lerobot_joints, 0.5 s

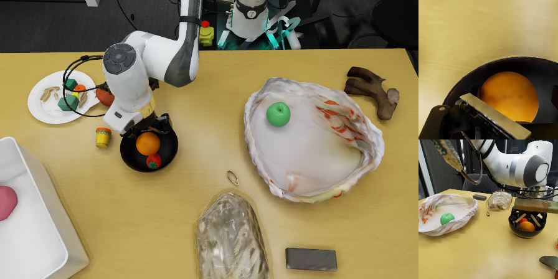R joints -46 34 19 -101 -16 134 -30, 577 -322 45, 0 0 -100, -17 99 0, 82. Camera 985 -129 818, -47 -1 -88, -3 100 0
{"j1.pos": -46.4, "j2.pos": 33.6, "j3.pos": 19.2, "j4.pos": -101.3, "j5.pos": -16.1, "j6.pos": 134.0, "j7.pos": -29.7, "grip.pos": 97}

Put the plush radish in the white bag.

{"j1.pos": -49.2, "j2.pos": 26.5, "j3.pos": 19.6, "j4.pos": -102.4, "j5.pos": -12.5, "j6.pos": 128.5, "j7.pos": -27.4, "grip.pos": 97}
